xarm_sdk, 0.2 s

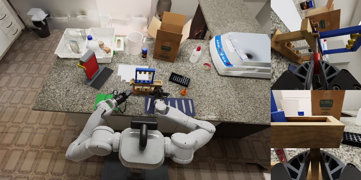R 520 -118 67, 97 2 -25, 2 -100 0, 14. L 419 88 142, 72 -68 -15, 0 -22 98, 14. Camera -166 30 1079, 54 3 -84, 8 -100 1
right.set_servo_cartesian([519.6, -117.9, 67.4, -179.6, -75.4, 1.0])
right.set_gripper_position(133)
left.set_servo_cartesian([418.9, 88.3, 142.0, 98.8, -9.1, 45.3])
left.set_gripper_position(137)

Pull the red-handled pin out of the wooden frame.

right.set_gripper_position(0)
left.set_servo_cartesian([402.0, 90.2, 136.5, 102.0, -11.2, 42.8])
left.set_gripper_position(0)
